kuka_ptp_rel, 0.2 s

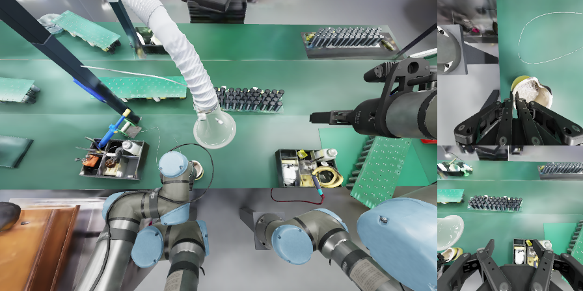R joints -72 -54 -111 -78 83 15, 374 -310 431, 50 1 -87, 1 -100 0, 88. L joints -86 -60 -147 -63 89 -86, 246 130 89, 0 0 -100, 100 0 0, 7. Camera 163 10 789, 33 -1 -94, -1 -100 1

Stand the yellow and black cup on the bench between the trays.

L: PTP_REL {A1 -0.02, A2 -0.35, A3 -0.28, A4 0.65, A5 0.00, A6 -0.02}
L: GRIP(19.6)
